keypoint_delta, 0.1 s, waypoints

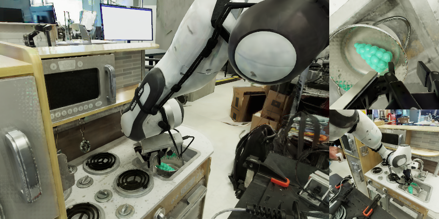R -21 498 705, 5 99 16, -93 10 -34, 36. Camera 496, 2 36 93, 100 -4 0

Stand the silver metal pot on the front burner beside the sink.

R500513501500500500491499498
